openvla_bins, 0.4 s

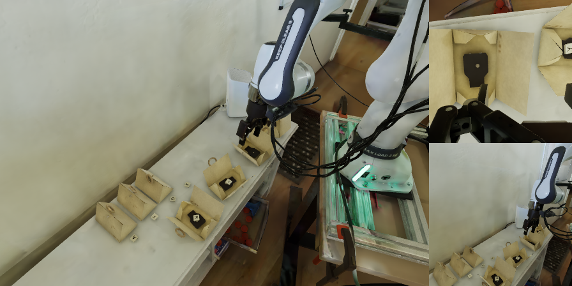R 127 -11 881, -14 78 61, -68 36 -63, 88. Camera 764, 0 -66 -75

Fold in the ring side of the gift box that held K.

148 120 135 126 130 132 254
